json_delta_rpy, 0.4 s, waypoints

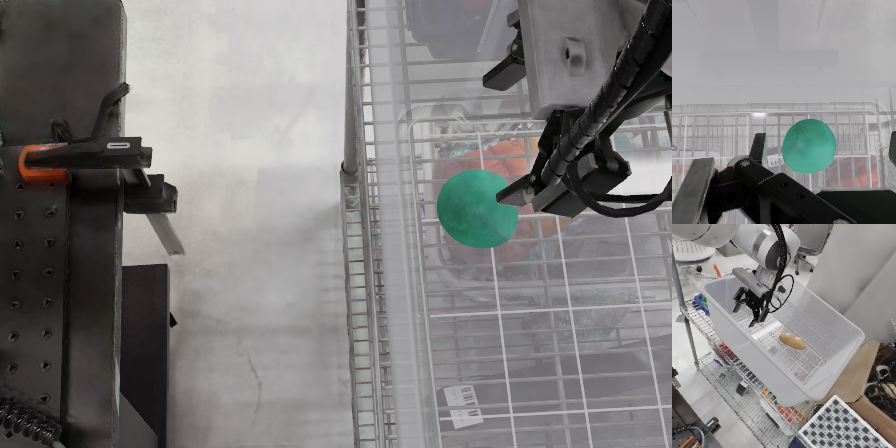R 631 102 154, -48 -2 -88, -3 100 0, 88. Camera 506 -221 814, 1 37 -93, 100 -3 0

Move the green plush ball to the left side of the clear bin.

{"done": true}
